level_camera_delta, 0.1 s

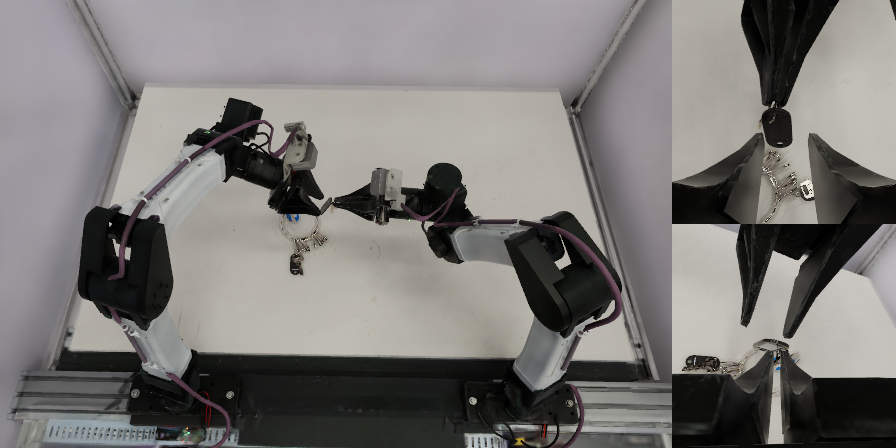R 5 777 493, -99 1 11, 9 -36 93, 2. L -37 774 494, 90 42 -12, -12 -3 -99, 33. Camera 956, 0 87 50, 100 0 0

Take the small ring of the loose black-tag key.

R500500500500500500498 L497502503500499502499
